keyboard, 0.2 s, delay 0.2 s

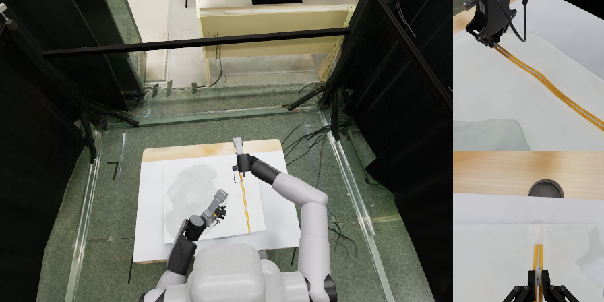R 47 1201 522, -4 96 28, 99 1 12, 8. L -39 1193 313, 42 76 50, 77 0 -64, 0. Camera 1223, -2 88 47, 100 2 0

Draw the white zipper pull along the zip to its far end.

R> a1 f1 w10 x8 L> s1
